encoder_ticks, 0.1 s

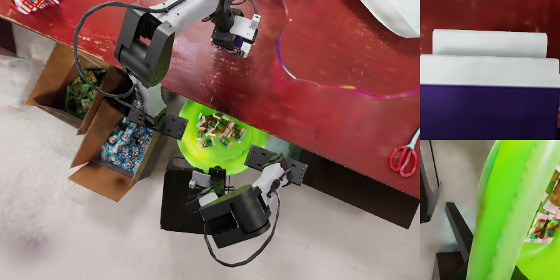R joints 136 122 41 -23 21 34, -98 -44 -102, 43 10 -90, 87 23 44, 15. L joints -17 108 79 -55 19 71, 336 67 84, -1 -34 -94, -100 -1 1, 60. Camera -13 -4 865, 2 3 -100, 36 -93 -2
3600,3442,2511,1789,2289,2433,15,1854,3273,2942,1425,2265,2854,60

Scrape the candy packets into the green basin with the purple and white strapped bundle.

3676,3477,2585,1725,2275,2493,0,1904,3235,2895,1424,2262,2889,50
